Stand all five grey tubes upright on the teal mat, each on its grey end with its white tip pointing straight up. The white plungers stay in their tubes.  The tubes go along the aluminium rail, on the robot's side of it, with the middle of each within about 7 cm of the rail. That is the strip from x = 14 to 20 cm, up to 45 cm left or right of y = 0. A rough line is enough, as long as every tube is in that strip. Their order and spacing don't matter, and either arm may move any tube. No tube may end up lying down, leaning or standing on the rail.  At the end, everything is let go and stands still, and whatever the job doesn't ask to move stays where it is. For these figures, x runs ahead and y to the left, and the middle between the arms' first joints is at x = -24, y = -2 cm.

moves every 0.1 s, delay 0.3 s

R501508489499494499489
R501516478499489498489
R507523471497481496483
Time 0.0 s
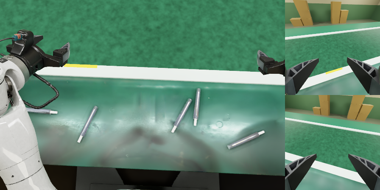C571 R593670343487559580598496519089e628595226 L437668352528557577595497468090e444662234

R506524468496473494488
R511524468496472493483
R509524467495471494488
R509524466495470494483
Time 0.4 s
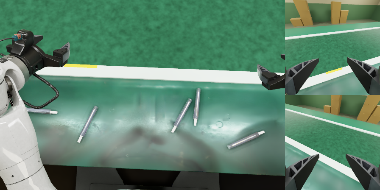C571 R591677332467562571588492548069e628593223 L437668352528557577595497468090e444662234

R508524467496470494488
R507524468496471494494
R507525467496470494500
R505525469496470494500
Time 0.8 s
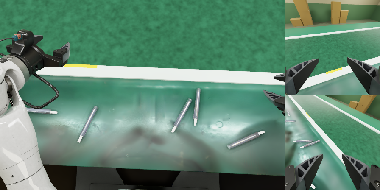C571 R593686317445570546556490582048e628594224 L437668352528557577595497468090e444662234

R504525470496470494500
R502524473496470495500
R501523476496470495500
R499522481497472495500
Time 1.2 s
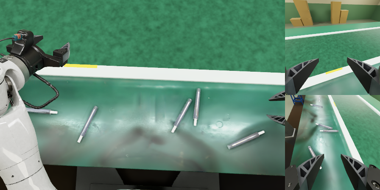C571 R594696303438577514513493599047e627599231 L437668352528557577595497468090e444662234

R497521484497475495500
R496520489498483497500
R494519493499489499500
R497512495499495499500
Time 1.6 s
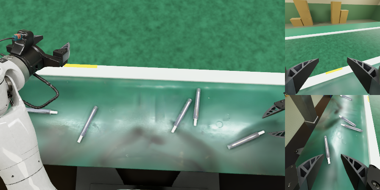C571 R594706294444582485472499596047e626605239 L437668352528557577595497468090e444662234

R498504498
hold
hold
R494512495500500500493
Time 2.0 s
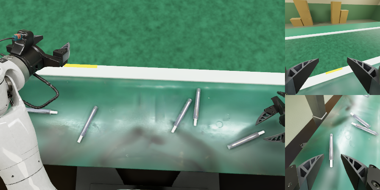C571 R593710292447582479463500593047e624609243 L437668352528557577595497468090e444662234

R487524490500499500493
R484526487499499500489
R485523490499499500492
R489516493499499500493
R493510496
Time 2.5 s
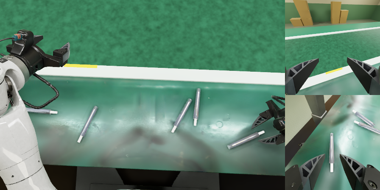C571 R589717290447582479463500593038e623611244 L437668352528557577595497468090e444662234

R498505499500500500468
R499502499500500500469
R500500499500500500484
R500500499500500500487
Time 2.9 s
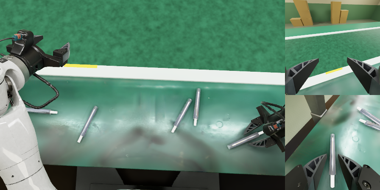C571 R586722288447582478462500592017e622613245 L437668352528557577595497468090e444662234

R499485502502499498487
R499470505504498497487
R496464514513493490490
R495466519520489483490
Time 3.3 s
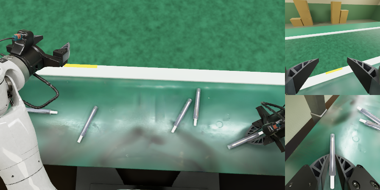C571 R586720288449583478461501592014e623611243 L437668352528557577595497468090e444662234

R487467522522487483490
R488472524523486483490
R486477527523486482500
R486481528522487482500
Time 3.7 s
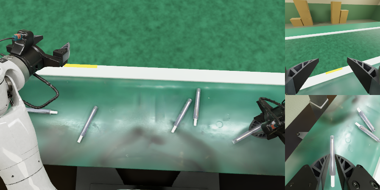C571 R585708295471595493449490585000e626604237 L437668352528557577595497468090e444662234

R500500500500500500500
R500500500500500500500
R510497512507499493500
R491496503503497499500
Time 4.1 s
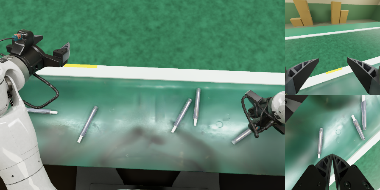C571 R581702302486599510436483575000e627601235 L437668352528557577595497468090e444662234

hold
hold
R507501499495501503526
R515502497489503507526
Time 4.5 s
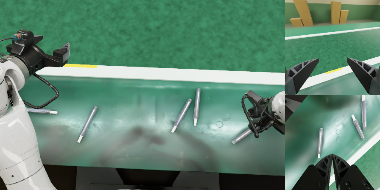C571 R583701304492599515434483573000e627601236 L437668352528557577595497468090e444662234

R529500500483506510525
R534499501479506513510
R530506503481507512511
R521515501482507510508
R509519498488504506511
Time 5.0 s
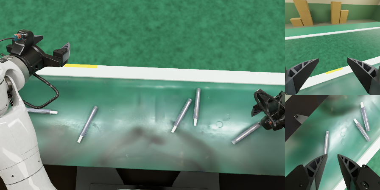C571 R591702301476597491439492579032e626603239 L437668352528557577595497468090e444662234

R502521498494502503507
R498512498
R500504499
hold
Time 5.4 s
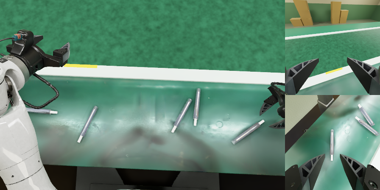C571 R596708300465591477445500583045e623608247 L437668352528557577595497468090e444662234

hold
R496513497501500500495
R491525494501500500495
R490528490499500500490
R491524492499500500492
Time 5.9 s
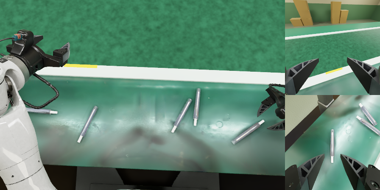C571 R595711301465591478445499584044e622610248 L437668352528557577595497468090e444662234

R495517494500500500493
R496511496
R499505498500500499468
R500502499500500499469
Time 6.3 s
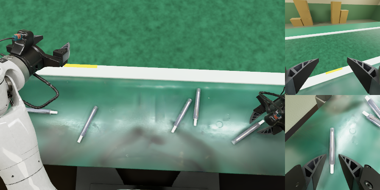C571 R592721297464591477445499583033e621613249 L437668352528557577595497468090e444662234

R500500500500500500483
R499500500500500500486
R499485502501499499486
R500471503503498498486
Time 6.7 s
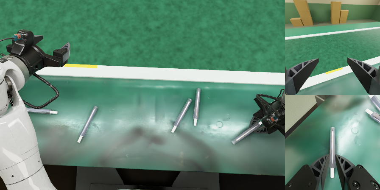C571 R592722297465591477445500584015e621613249 L437668352528557577595497468090e444662234

R500464511514495492490
R501463515522492485490
R496465516524490484490
R496470518524489484490
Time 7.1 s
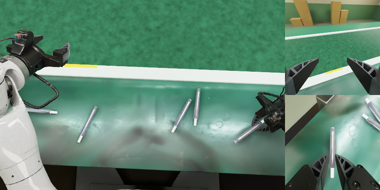C571 R593714299473595484442497582015e623608245 L437668352528557577595497468090e444662234

R495476519524489484490
R495479520524490484490
R495484518523490484490
R496487519523489484490
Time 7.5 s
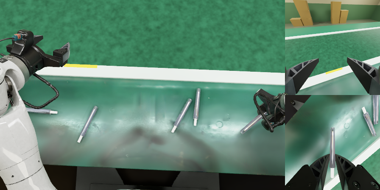C571 R593701308500599517429488569015e627601236 L437668352528557577595497468090e444662234

R495492518522489484490
R495495517522490484490
R494500515522490484490
R495504513522490483490
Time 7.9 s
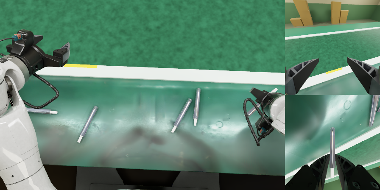C571 R594695318519584551416487553015e627602234 L437668352528557577595497468090e444662234

R497508510520491485490
R498511507518492487490
R500514505512495490490
R499517503506497494490
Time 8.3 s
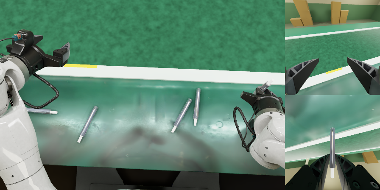C571 R592693325528555579407494537015e625609239 L437668352528557577595497468090e444662234

R500510502503499497490
R501504500
hold
hold
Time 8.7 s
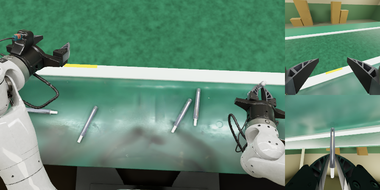C571 R592698327528542586405500532015e622616243 L437668352528557577595497468090e444662234

hold
R500503500500500500506
R500506500
R500508500
R500507500
R499505500
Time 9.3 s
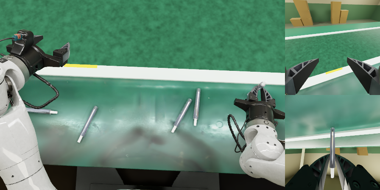C571 R592699327529542586405500532015e621617243 L437668352528557577595497468090e444662234

R500504500
R500503500500500500516
R500502499499500500516
R500501499499500500526
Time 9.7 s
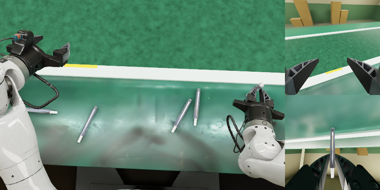C571 R592701327529541586405499532015e621618244 L437668352528557577595497468090e444662234

R500500500500500500518
R494494488500500500509
R488489475
R472490462493498502500
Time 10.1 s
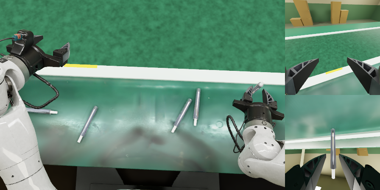C571 R592702327529542586405500532045e621618244 L437668352528557577595497468090e444662234

R460490457488497503500
R447494462485496504500
R440500468482496505500
R434506477482495506500
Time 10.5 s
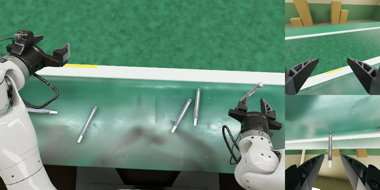C571 R582697314527549583405501530046e621618243 L437668352528557577595497468090e444662234

R433509484482495506500
R440516491481495506500
R447521498482494507500
R470521505489496504500
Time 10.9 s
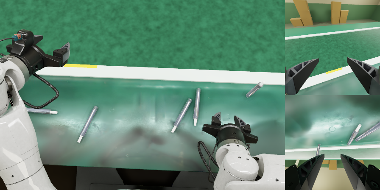C571 R558701303519572567403503524046e617622248 L437668352528557577595497468090e444662234

R487518509495499502500
R497511505
R499502503
hold
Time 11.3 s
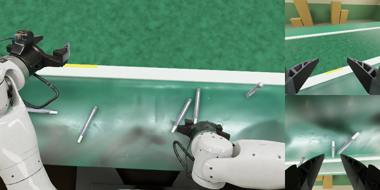C571 R544710303510584553402500519046e610628256 L437668352528557577595497468090e444662234

hold
R501511510499499500495
R503522519499499500495
R505523521501500499489
R504521517501499499492
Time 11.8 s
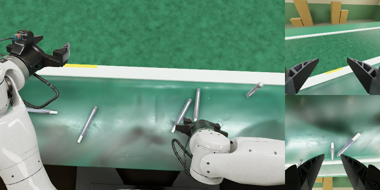C571 R543712304509585552402499518044e609629258 L437668352528557577595497468090e444662234

R502516510500499500493
R503511505
R501506502499500499467
R500503500499500499469
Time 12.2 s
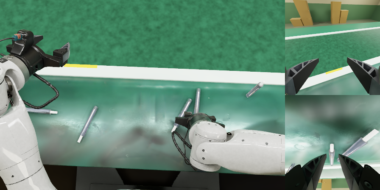C571 R545720312509584553401500517033e607630259 L437668352528557577595497468090e444662234

R500500499500500500484
R500500499500500500487
R498486500498501502487
R495472501497502503487
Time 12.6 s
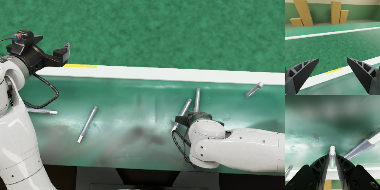C571 R545722312509585552401500517014e607630260 L437668352528557577595497468090e444662234

R489464508491508510490
R483465508484513516490
R480466516483515518490
R478471516482516518490
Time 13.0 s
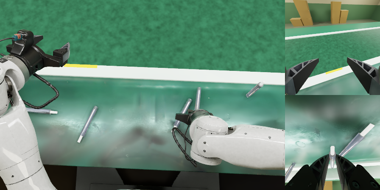C571 R543714311506590543403496523014e608628261 L437668352528557577595497468090e444662234

R477475518483516518490
R475478518483516518490
R474482518482516518490
R473484518481516518490
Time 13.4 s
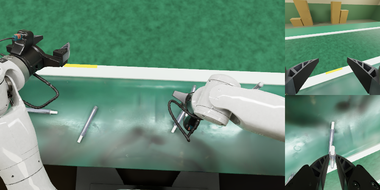C571 R533703315487598518414480547014e608624264 L437668352528557577595497468090e444662234

R473488518481516518490
R473490518481515518490
R474494516481515517490e483506511
R475496514480516517490e482508510
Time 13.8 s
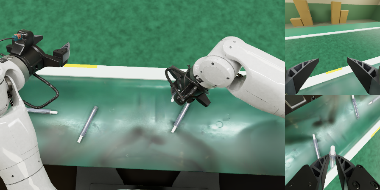C571 R522696321461592496435476572014e603626269 L437668352528557577595497468090e444662234

R478500513481516517490
R480502512481516518490
R483505510482515516490
R486506509483513514490
